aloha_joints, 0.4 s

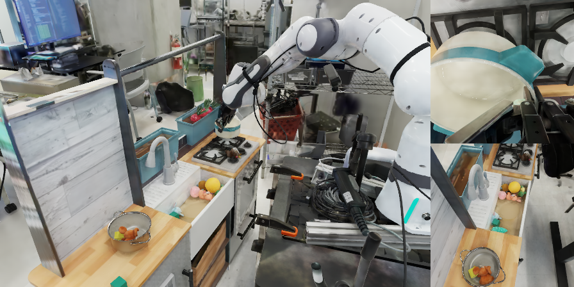R joints -43 66 9 -73 -6 160 -21, 662 -464 108, 32 -14 -94, 26 96 -6, 4. Camera 256 766 715, 30 -83 -47, -94 -33 0
[-0.750, 1.157, 0.163, -1.279, -0.098, 2.787, -0.373, 0.05]

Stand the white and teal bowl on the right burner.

[-0.748, 1.201, 0.167, -1.229, -0.098, 2.781, -0.381, 0.00]
